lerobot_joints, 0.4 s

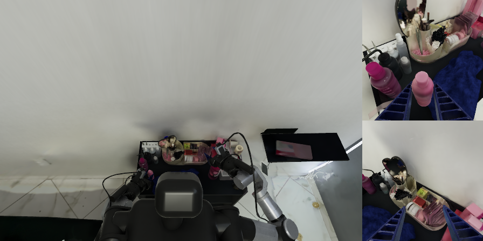R joints 2 -62 -9 -134 -71 44 -94, 416 -203 307, 72 55 -43, 61 -79 0, 62. L joints 24 29 -7 -136 41 38 111, 335 148 162, 76 -47 -45, -53 -85 0, 35. Camera -113 -26 1412, 56 -1 -83, 0 -100 1
{"right_j1.pos": 2.1, "right_j2.pos": -62.2, "right_j3.pos": -9.1, "right_j4.pos": -134.2, "right_j5.pos": -71.1, "right_j6.pos": 44.1, "right_j7.pos": -94.3, "right_grip.pos": 60, "left_j1.pos": 23.7, "left_j2.pos": 28.5, "left_j3.pos": -7.3, "left_j4.pos": -136.2, "left_j5.pos": 40.8, "left_j6.pos": 37.8, "left_j7.pos": 111.3, "left_grip.pos": 34}

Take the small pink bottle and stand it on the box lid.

{"right_j1.pos": 2.3, "right_j2.pos": -61.7, "right_j3.pos": -8.8, "right_j4.pos": -134.5, "right_j5.pos": -70.8, "right_j6.pos": 43.3, "right_j7.pos": -94.8, "right_grip.pos": 62, "left_j1.pos": 23.7, "left_j2.pos": 28.5, "left_j3.pos": -7.3, "left_j4.pos": -136.2, "left_j5.pos": 40.8, "left_j6.pos": 37.8, "left_j7.pos": 111.3, "left_grip.pos": 27}
